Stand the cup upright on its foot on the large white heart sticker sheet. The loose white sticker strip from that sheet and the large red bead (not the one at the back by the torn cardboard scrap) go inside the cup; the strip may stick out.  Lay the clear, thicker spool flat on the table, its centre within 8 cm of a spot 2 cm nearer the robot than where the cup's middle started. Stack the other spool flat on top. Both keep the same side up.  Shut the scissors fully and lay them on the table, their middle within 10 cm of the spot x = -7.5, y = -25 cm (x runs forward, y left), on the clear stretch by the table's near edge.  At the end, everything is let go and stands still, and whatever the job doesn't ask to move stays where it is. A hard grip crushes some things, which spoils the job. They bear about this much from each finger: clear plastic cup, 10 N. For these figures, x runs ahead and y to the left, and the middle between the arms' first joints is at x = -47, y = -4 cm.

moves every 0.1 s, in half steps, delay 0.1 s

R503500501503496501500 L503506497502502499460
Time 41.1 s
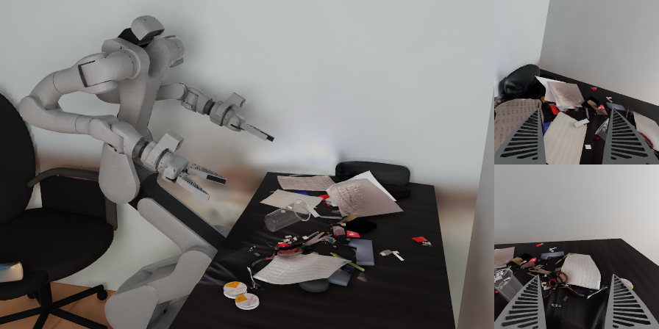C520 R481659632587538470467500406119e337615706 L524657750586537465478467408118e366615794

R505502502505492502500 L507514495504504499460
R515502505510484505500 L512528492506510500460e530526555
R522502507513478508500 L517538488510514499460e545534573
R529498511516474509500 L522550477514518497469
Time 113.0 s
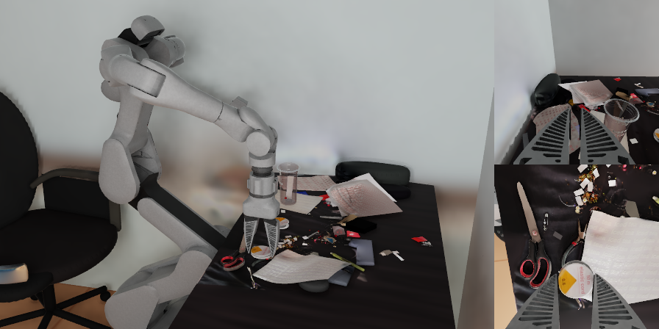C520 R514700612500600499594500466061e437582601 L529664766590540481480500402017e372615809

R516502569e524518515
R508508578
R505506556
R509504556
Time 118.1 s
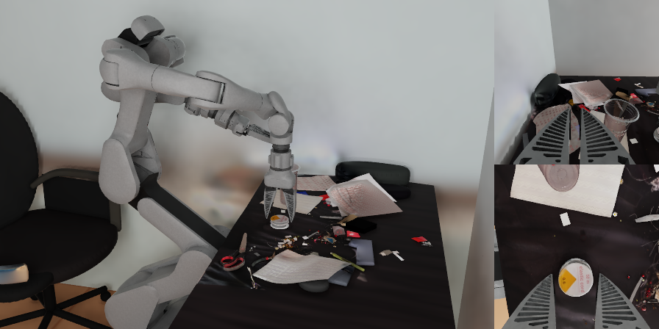C520 R530707686500600500594500467076e472596640 L529664766590540481480500402017e372615809

R490444465
R483438451
R481442441e480440443
R480452437e476442445
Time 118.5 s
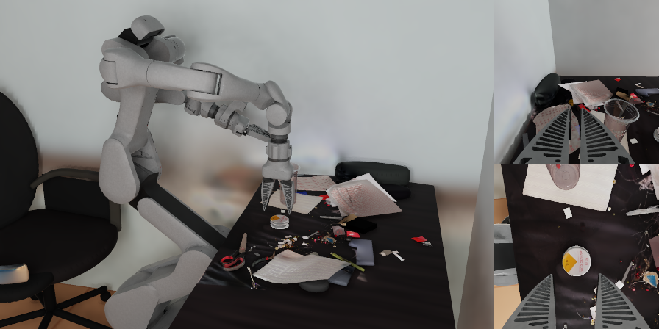C520 R527697679500600500594500467076e470589633 L529664766590540481480500402017e372615809

R493462451
R497474467
R495488485
R496496495
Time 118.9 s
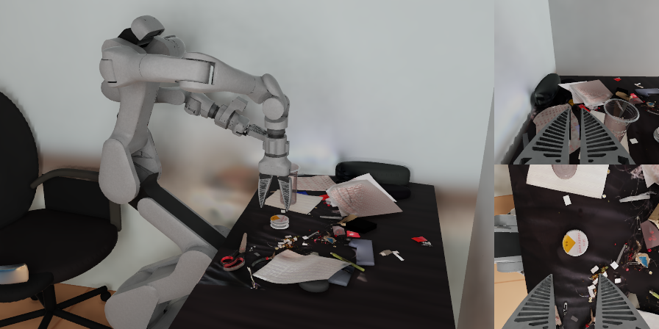C520 R525691671500600500594500466076e467581626 L529664766590540481480500402017e372615809

hold
hold
hold
hold
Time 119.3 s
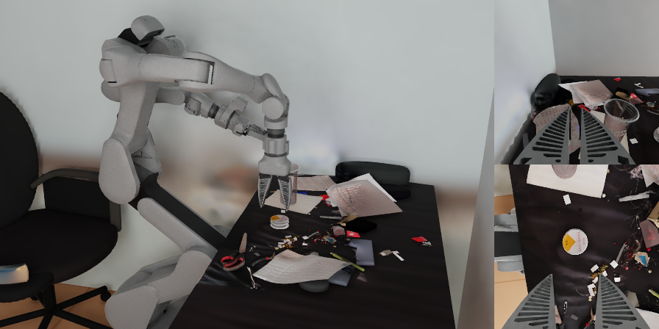C520 R525691670500600500594500466076e466581625 L529664766590540481480500402017e372615809

hold
hold
hold
hold
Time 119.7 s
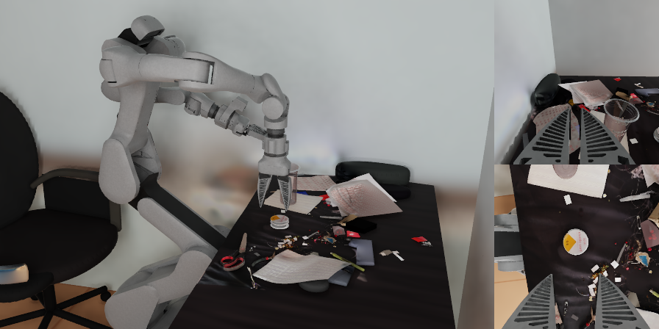C520 R525691670500600500594500466076e466581625 L529664766590540481480500402017e372615809

hold
hold
hold
hold
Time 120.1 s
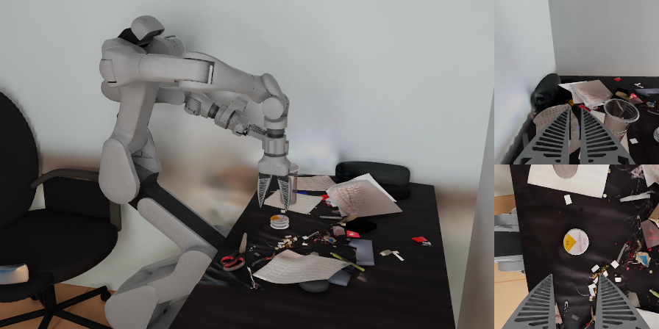C520 R525691670500600500594500466076e466581625 L529664766590540481480500402017e372615809

done
